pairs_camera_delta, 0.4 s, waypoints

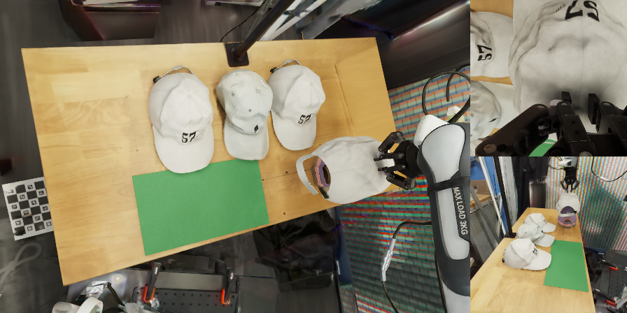R 345 20 772, -38 14 92, 23 97 -6, 17. Camera 886, 38 -12 -92

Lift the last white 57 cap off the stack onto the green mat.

position x=-177 y=+48 z=-32 rotation rx=-0.8 ry=+0.9 rz=+5.8 grip=-17
